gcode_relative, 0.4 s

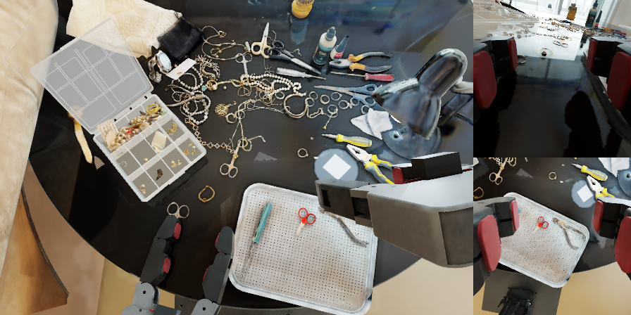R 364 -127 246, 30 6 -95, 17 -98 -1, 106. L 315 151 37, 95 -28 -18, -25 -96 14, 106. Camera 253 93 753, 30 -3 -95, -2 -100 3

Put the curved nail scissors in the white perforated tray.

T2 G91 G1 X-20.7 Y3.6 Z-0.6 A0.3 B-0.1 C-1.0 S105.8
